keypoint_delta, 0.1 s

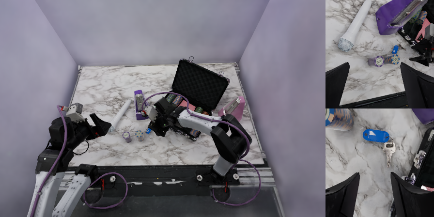R -35 851 365, -54 83 12, 32 7 95, 51. L -289 689 316, 27 50 83, 89 -45 -2, 84. Camera 905, -1 86 50, 100 2 0

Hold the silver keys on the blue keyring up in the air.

R500491514501502521501493512 L500500500500499500500499500
